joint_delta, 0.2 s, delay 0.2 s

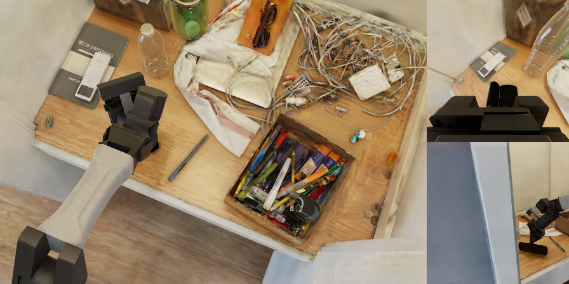R joints 5 136 110 -32 -38 -30, 533 132 72, 37 65 -67, 76 -62 -18, 25. Camera 360 -186 1007, 23 11 -97, 45 -89 0

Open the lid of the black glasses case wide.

R499502502489504498501
